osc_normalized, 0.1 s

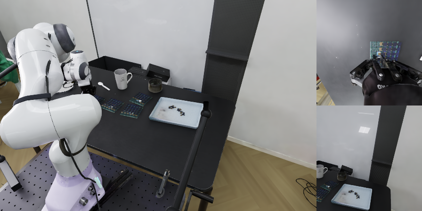R 544 400 21, -1 -1 -100, 99 -10 -1, 23. Camera -285 -437 862, 71 31 -63, 39 -92 -1

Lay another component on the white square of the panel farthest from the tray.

[-0.001, 0.001, -0.002, 0.000, 0.000, 0.000, 1.00]
